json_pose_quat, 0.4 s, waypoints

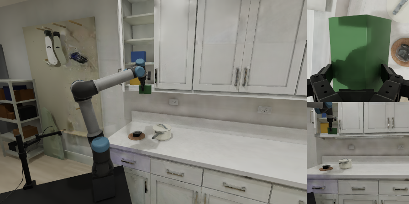R 419 354 558, 25 58 -77, -30 -71 -64, 71. Camera 34 -975 724, 34 91 -22, 94 -34 0
{"arm": {"position": [0.419, 0.354, 0.558], "rotation": [0.331, -0.922, 0.189, -0.068], "gripper": 0.071}}

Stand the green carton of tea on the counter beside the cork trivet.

{"arm": {"position": [0.393, 0.292, 0.420], "rotation": [0.312, -0.927, 0.197, -0.066], "gripper": 0.035}}
